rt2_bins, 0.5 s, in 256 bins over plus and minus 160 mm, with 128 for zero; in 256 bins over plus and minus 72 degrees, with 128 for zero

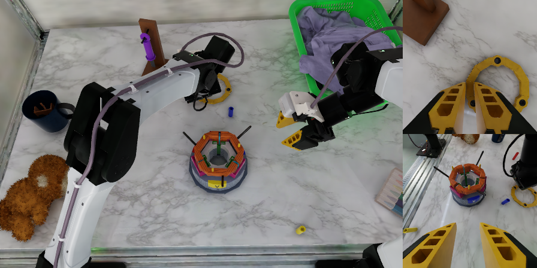R 281 -146 126, -11 73 -67, 99 15 1, 36. L 486 51 13, 49 15 -86, 31 -95 2, 12. Camera -4 8 696, 45 4 -89, -1 -100 -5

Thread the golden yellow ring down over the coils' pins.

0 128 128 128 128 128 128 156 123 132 157 130 130 128 255
